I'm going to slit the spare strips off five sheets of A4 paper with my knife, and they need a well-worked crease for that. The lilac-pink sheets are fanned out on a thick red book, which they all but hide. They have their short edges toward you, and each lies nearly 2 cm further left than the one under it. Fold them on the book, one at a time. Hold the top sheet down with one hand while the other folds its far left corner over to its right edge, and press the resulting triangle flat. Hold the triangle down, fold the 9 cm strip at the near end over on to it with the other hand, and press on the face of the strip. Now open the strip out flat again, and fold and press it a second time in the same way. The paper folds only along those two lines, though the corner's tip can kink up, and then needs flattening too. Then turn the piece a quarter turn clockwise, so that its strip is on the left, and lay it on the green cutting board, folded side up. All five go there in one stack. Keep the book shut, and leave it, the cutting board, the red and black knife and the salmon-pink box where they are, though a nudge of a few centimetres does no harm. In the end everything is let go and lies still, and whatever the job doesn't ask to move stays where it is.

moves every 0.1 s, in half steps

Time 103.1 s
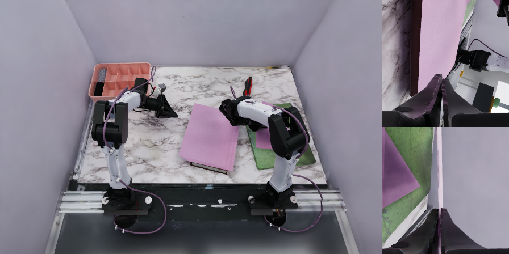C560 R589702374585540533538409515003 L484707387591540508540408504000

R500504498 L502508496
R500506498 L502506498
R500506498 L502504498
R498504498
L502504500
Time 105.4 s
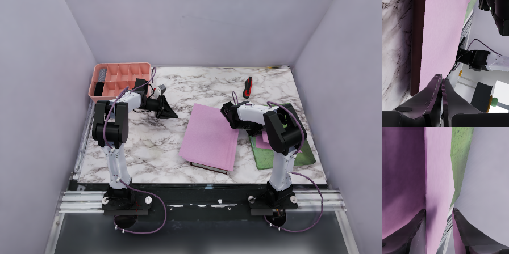C560 R589719375580553527551415516026 L484708386592540507539408506000

R485534510503512557510
R467516504505506545507
R452500496506502531500
R445482492504498519500
R439466487505498513500
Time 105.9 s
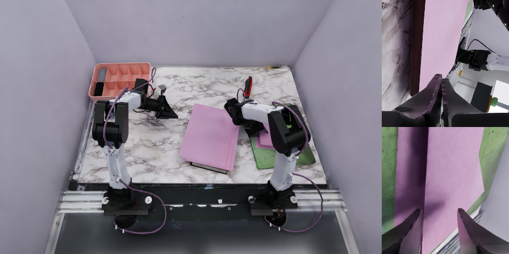C560 R585723374571567523566426514034 L484708386592540507539408506000

R445436488513506514500
R455410489520516514500
R469416488520518514500
R458422479523508525500
R443438469524494533500
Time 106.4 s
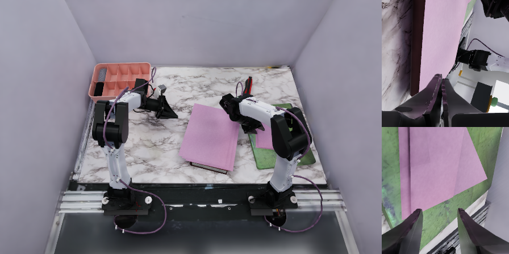C560 R579714373569568525570429504034 L484708386592540507539408506000

R426446461525484541500
R418452460527480545500
R418460464529480548500
R415464470528480550500
R413468472528480550505
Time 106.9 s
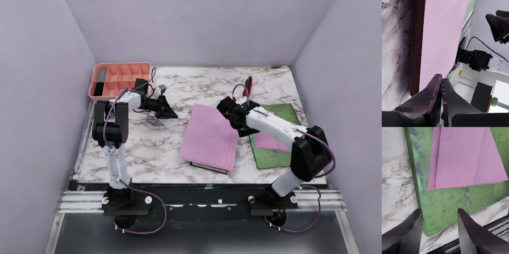C560 R566704365546577545584447504035 L484708386592540507539408506000

R410468473528480552505
R408472475530478552500
R408476473530478554500
R406480475530478554500
R404480477530478554500
